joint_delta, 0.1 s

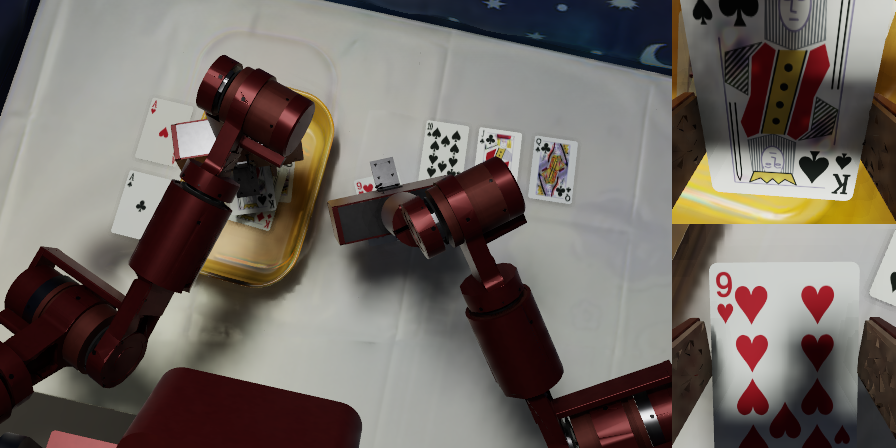R joints 150 -102 -123 -73 15 100 14, 425 -32 79, 31 15 -94, 43 -90 -1, 55. L joints 29 116 93 54 -166 106 141, 435 142 52, 0 -1 -100, -37 93 -1, 55. Camera 129 -41 1208, 22 5 -97, 22 -98 0

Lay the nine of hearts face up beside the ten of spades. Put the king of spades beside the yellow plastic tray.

R550467524643451431581495 L500500500500500500500495
